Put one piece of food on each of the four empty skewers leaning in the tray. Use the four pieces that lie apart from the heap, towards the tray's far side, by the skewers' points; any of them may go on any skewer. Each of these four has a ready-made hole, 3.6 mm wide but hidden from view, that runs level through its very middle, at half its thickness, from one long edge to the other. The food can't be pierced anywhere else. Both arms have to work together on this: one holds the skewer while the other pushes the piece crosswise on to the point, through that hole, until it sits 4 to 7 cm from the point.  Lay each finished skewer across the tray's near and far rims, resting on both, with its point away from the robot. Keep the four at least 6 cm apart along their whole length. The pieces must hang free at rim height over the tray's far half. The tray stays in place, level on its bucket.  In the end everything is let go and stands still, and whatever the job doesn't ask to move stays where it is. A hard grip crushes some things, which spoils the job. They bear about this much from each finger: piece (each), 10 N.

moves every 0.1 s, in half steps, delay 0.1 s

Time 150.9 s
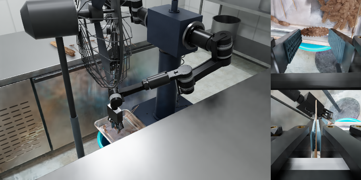C534 R470696568505561421434561543001 L471764526497598520569517430045

L501476488499490494500
L500474490499488494500
L500474490496490495500
L500476493496490495500
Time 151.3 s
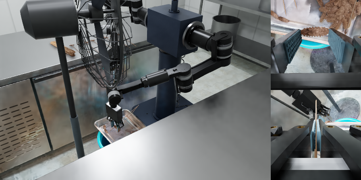C534 R470696568505561421434561543001 L471758523500598519575513436045

L498476492496490495500
L498474492495490497500
L497474493497490498500
L497474493497490498500
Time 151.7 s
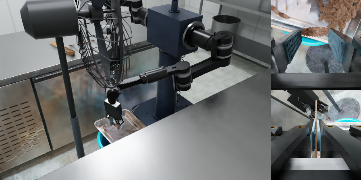C534 R470696568505561421434561543001 L471753522501599516581509441045

L497474493494488498500
L497474493494490498500
L497474493496490499500
L496474495497488501500
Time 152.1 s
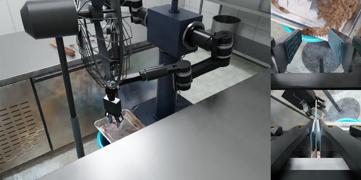C534 R470696568505561421434561543001 L470747521501599513586505449045

L496474495496488502500
L495474497496490502500
L493474496496490502500
L493474496496488502500
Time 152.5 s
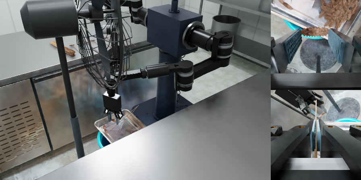C534 R470696568505561421434561543001 L469742520499599510590505456045

L494474498498488503500
L494474498499488504500
L491474499501490506500
L490474500503490507500
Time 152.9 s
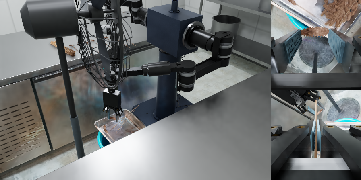C534 R470696568505561421434561543001 L468736520496600509593507465045

L490474500504488505500
L490476500504488505500
L489476502504488508500
L490476500504488508500
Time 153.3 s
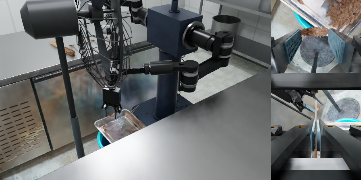C534 R470696568505561421434561543001 L466731520491599511596512474045

L490476500506488509500
L488474504509488508500
L489476502509488508500
L488476504509488508500
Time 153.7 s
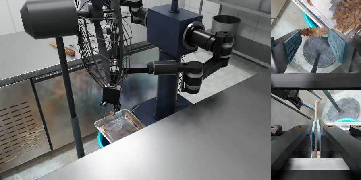C534 R470696568505561421434561543001 L463725521483597515597519484045

L489476505509488508500
L490478508509490508500
L492480509507492507500
L493480510508492506500
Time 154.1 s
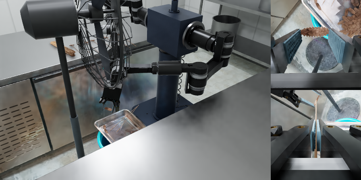C534 R470696568505561421434561543001 L461721523476595519596526493045

L497482512507494504500
L497484512504494505500
L498490511
L501494506
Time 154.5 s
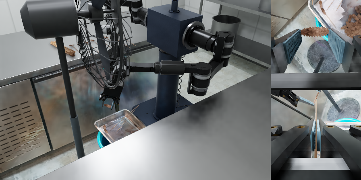C534 R470696568505561421434561543001 L460717525472593522596529499045

L502496504
L501498503
L499498504
L499498504
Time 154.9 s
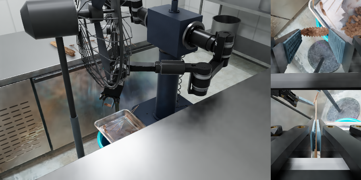C534 R470696568505561421434561543001 L460716526471593522595530499045

L502498504
L502498504
L499498504
L499498504
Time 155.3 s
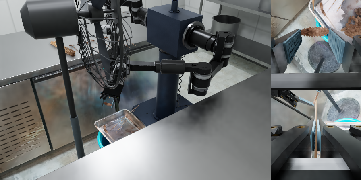C534 R470696568505561421434561543001 L460716527471593522595530499045

L501498506
hold
hold
hold
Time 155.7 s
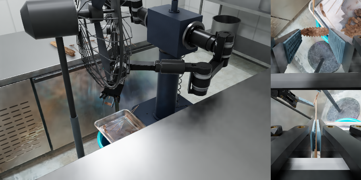C534 R470696568505561421434561543001 L461716528471593522595530499045

hold
hold
L498496506
L498492513500502500500
L499494509
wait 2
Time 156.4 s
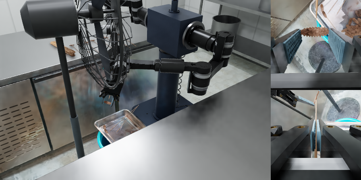C534 R470696568505561421434561543001 L460714529471593522595530499045

hold
L501500503
L502498504
L501498503
L502500504
L502500504
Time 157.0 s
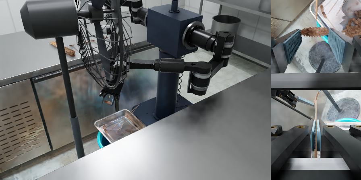C534 R470696568505561421434561543001 L460714530471593522595530498045

L502498504
L501498506
hold
hold
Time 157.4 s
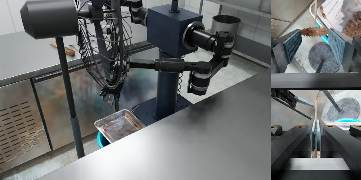C534 R470696568505561421434561543001 L460714531471593522595530498045

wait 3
L502500501
L502500504
L501498506
L502498504
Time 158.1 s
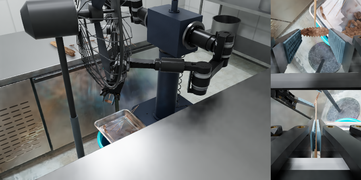C534 R470696568505561421434561543001 L461714532471593523595530498045

L502498504
L502498504
hold
hold
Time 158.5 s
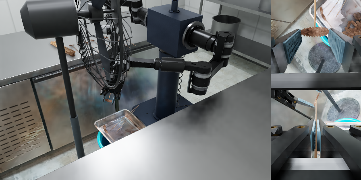C534 R470696568505561421434561543001 L461713533471593523595530498045

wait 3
L502496508
L503492517
L503492521
L503492521
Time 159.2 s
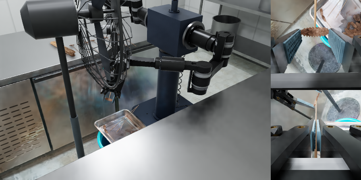C534 R470696568505561421434561543001 L461712534471593522595530499045

L502494511
L502494511
L504492515
L504494512
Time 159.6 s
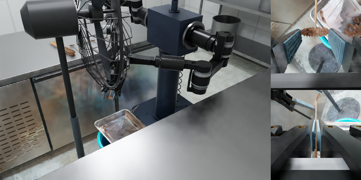C534 R470696568505561421434561543001 L462711537471593522595530499045

L502494511
L503494514
L504494512
L503496509
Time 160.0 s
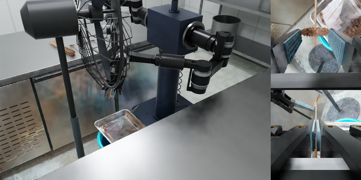C534 R470696568505561421434561543001 L462710540471593522595530499045

L502496508
L502496508
L502496508
L503496507
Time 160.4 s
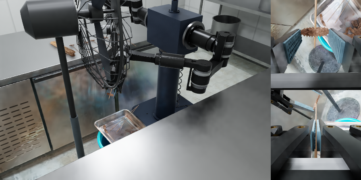C534 R470696568505561421434561543001 L463709542471593522595530499045

L501498506
L501498506
L501498506
L502498504
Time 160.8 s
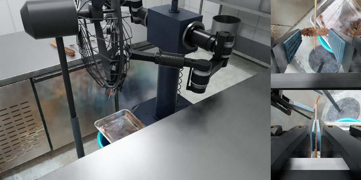C534 R470696568505561421434561543001 L463708543471593522595530499045

L502498504
L499498504
L499498504
L502498504
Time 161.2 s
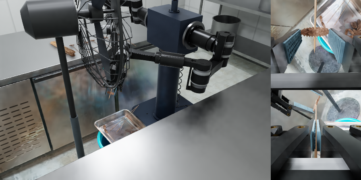C534 R470696568505561421434561543001 L463708544471593522595530498045

L502498504
L499498504
L499498504
L502498504
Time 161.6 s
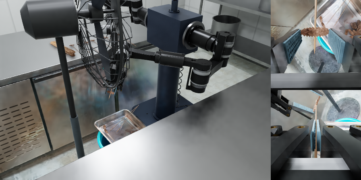C534 R470696568505561421434561543001 L464707545471593522595530498045

L502498504
L501498503
hold
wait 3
L502500501500500500512
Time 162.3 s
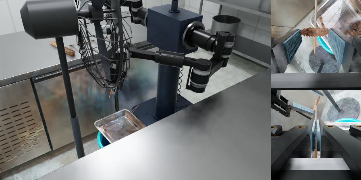C534 R470696568505561421434561543001 L464707546471593522595530498045

L502500501500500500512
L500500500500500500510
hold
hold
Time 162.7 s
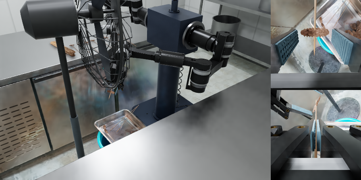C534 R470696568505561421434561543001 L464707546471593522595530498056

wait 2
L500498507504502501500
L503496514509504501500
L502496511509504501500
L502496511506504502500
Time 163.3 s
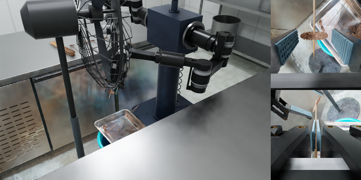C534 R470696568505561421434561543001 L464706547471592526595530498056

L501496513506504502500
L502496511507504500500
L502498508506502499500
L502498508504502501500
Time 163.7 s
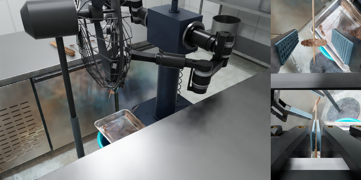C534 R470696568505561421434561543001 L465706551472590532595531496056

L502498508504504501500
L501498506
L501498506504502501500
L501498506
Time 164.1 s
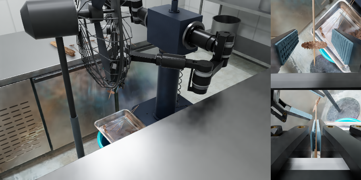C534 R470696568505561421434561543001 L465705552472590534595532495056

L501498506503500499500
L501498506503502499500
L502500504
L501500503503502502500
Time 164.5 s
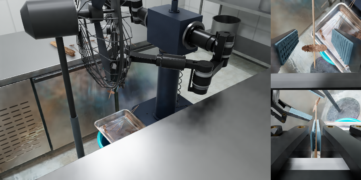C534 R470696568505561421434561543001 L465705553472589537595532495056

L501498506
L501498506
L499498504503502499500
L499498504
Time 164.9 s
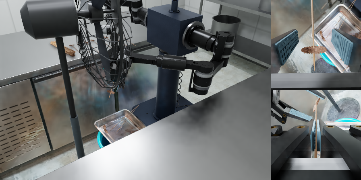C534 R470696568505561421434561543001 L466704554472588539594533494056

L502500504503500499500
L502500504504502501500
L501498506
hold
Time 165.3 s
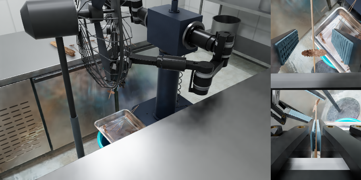C534 R470696568505561421434561543001 L466704555473587541594533494056

hold
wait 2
L497500501500500500493
L497500501500500500493
L496498499500500500486
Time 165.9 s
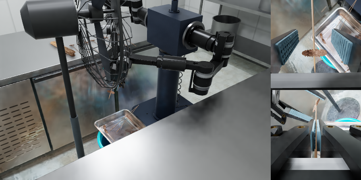C534 R470696568505561421434561543001 L466704555473587542594533494051

L497498501500500500486
L499500502500500500486
L497500501500500500486
L498500499500500500486
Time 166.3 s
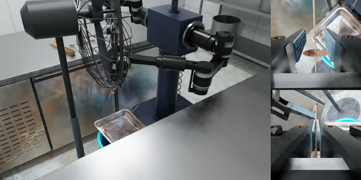C534 R470696568505561421434561543001 L465704555472587542594533494028

L500500500500500500486
L500500500500500500489
L500500500500500500492
L500500500500500500494
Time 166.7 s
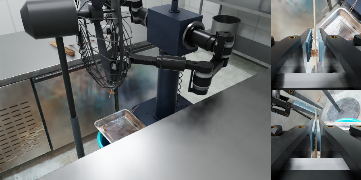C534 R470696568505561421434561543001 L465704555472587542594533494008

hold
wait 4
R500500500500500500528
R500500500500500500528
R500500500500500500522
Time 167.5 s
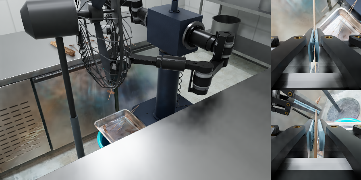C534 R470696568505561421434561543015 L465704555473587542594533494001

R500500500500500500505
hold
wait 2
L507510500
L516518498
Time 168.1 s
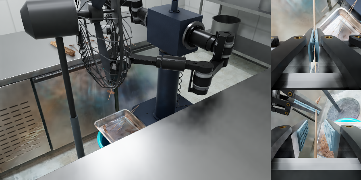C534 R470696568505561421434561543028 L466704555473587542594533494001

L518520498
L517520497
L517520497
L517520497
